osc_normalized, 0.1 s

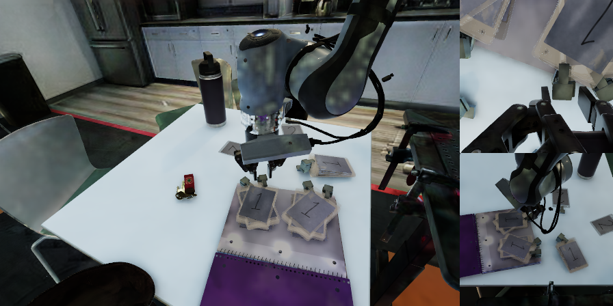R 535 118 49, 0 -9 -100, 86 51 -5, 35. Camera 403 541 467, 37 -70 -61, -91 -42 -7

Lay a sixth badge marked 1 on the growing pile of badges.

[0.002, -0.002, 0.003, 0.000, 0.000, 0.000, 0.19]
